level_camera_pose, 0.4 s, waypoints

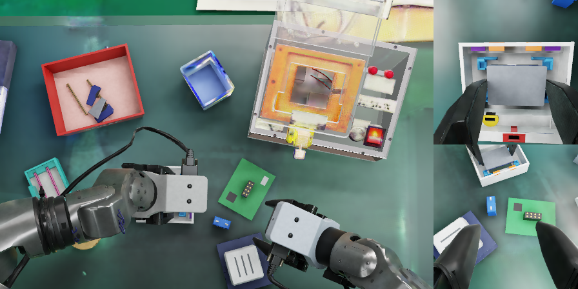R 78 768 6, -69 67 28, 39 1 92, 48. L -60 836 48, 31 95 3, -3 4 -100, 50. Camera 859, 1 99 15, 100 -1 0
R520692252431567528539501592048 L485709262531595503497504400050

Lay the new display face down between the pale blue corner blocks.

R519692252431567528539501592048 L486709262532595504497505400046
